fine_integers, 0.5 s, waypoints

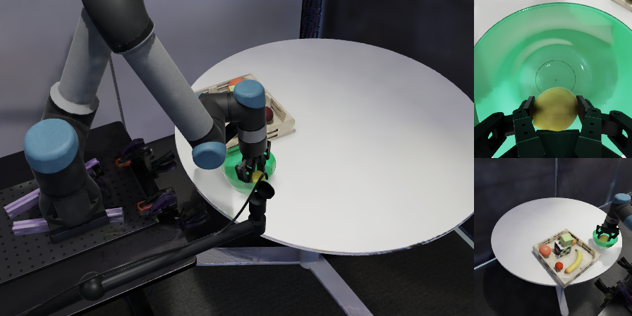R 477 -93 42, 4 -6 -100, 89 45 0, 51. Camera -17 -952 1096, 32 63 -70, 89 -46 -1
47746,-9305,4189,16187,26187,-514,5091

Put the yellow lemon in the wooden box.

46855,-4124,12450,19162,24228,-453,1126
